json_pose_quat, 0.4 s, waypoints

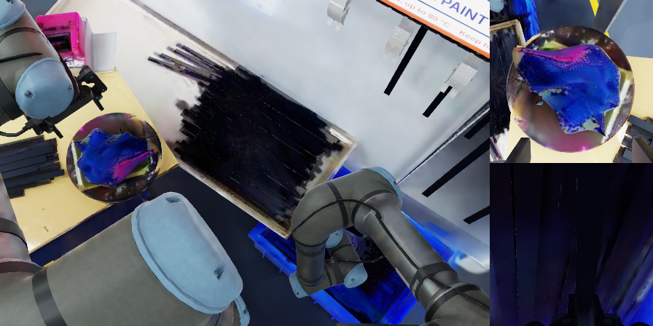R 341 -383 154, -1 -56 -83, 83 -47 30, 14. L 437 368 1017, -12 -10 -99, -65 76 0, 88. Camera 44 39 1903, 33 1 -94, 2 -100 0
{"right": {"position": [0.341, -0.383, 0.154], "rotation": [0.255, 0.845, 0.448, -0.140], "gripper": 0.014}, "left": {"position": [0.437, 0.368, 1.017], "rotation": [0.074, 0.343, -0.936, 0.027], "gripper": 0.088}}

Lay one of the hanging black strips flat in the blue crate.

{"right": {"position": [0.341, -0.383, 0.150], "rotation": [0.254, 0.846, 0.448, -0.140], "gripper": 0.045}, "left": {"rotation": [0.073, 0.343, -0.936, 0.027]}}
